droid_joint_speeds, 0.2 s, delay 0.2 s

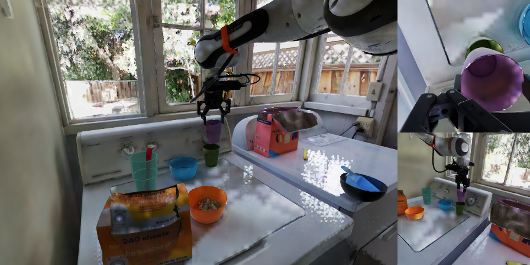R joints -6 37 18 -70 -13 107 23, 736 68 199, 2 -4 -100, 20 98 -3, 74. Camera 31 431 396, 88 -37 -29, -39 -92 -1

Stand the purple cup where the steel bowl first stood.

[-0.06, -0.39, -0.01, -0.64, 0.10, 0.25, -0.01, 0.62]
